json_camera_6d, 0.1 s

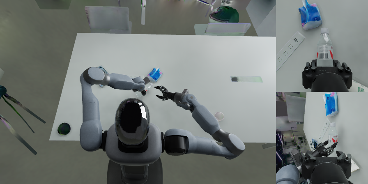R 137 -5 1303, -72 -23 66, 27 78 57, 84. L 37 -3 1463, 12 19 98, 61 76 -22, 54. Camera 1343, 0 -47 -88
{"right": {"position": [0.137, -0.005, 1.303], "rotation": [0.642, -0.587, 0.492, 0.274, 0.776, 0.568], "gripper": 0.084}, "left": {"position": [0.037, -0.003, 1.463], "rotation": [0.782, -0.623, 0.025, 0.612, 0.760, -0.217], "gripper": 0.054}}

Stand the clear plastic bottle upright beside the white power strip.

{"right": {"position": [0.130, -0.008, 1.311], "rotation": [0.644, -0.588, 0.490, 0.275, 0.775, 0.568], "gripper": 0.085}, "left": {"position": [0.000, -0.020, 1.436], "rotation": [0.822, -0.570, 0.002, 0.565, 0.815, -0.130], "gripper": 0.044}}
